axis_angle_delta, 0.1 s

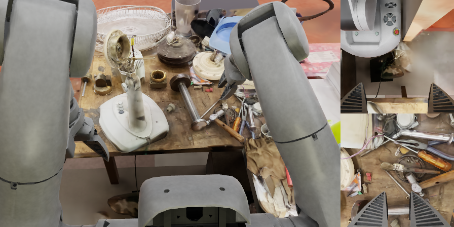R 604 -193 132, 23 16 -96, -97 -3 -24, 43. L 348 260 121, 0 -2 -100, 0 100 -2, 119. Camera -121 36 868, 65 -4 -76, -4 -100 1

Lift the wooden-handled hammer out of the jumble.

right position: -0.4 0.2 0.1; rotation: 0.33 -0.03 -0.95 1.0; gripper: 4.4
left gripper: 11.9
